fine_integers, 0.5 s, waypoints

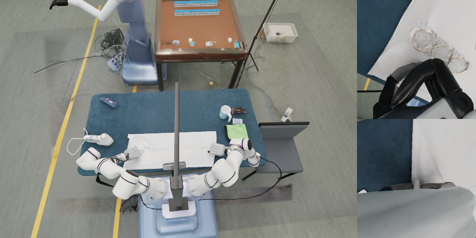R 259 -286 10, 1 4 -100, 26 97 4, 8, tips -14 99 110, -31 110 139, -28 70 86, -43 79 73, -62 80 69. L 263 308 3, -21 3 -98, 47 -87 -13, 0, tips 13 99 104, 41 102 135, 33 78 77, 44 84 63, 57 82 49. Camera -166 0 1375, 47 -3 -88, -7 -100 -1
25853,-28580,1004,4077,31131,710,832,-1354,9929,11039,-3051,10991,13877,-2759,6996,8581,-4331,7915,7338,-6195,7978,6878,26282,30824,340,-29399,-7670,3057,0,1306,9876,10424,4106,10151,13486,3286,7848,7713,4390,8448,6322,5672,8191,4910

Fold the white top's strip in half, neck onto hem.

26191,-29044,6995,4253,31093,471,0,-1365,9916,11074,-3054,11007,13885,-2759,6996,8581,-4331,7915,7338,-6195,7978,6879,26491,29122,684,-29400,-7664,3057,0,1326,9865,10476,4088,10068,13429,3285,7848,7711,4390,8447,6322,5666,8194,4902
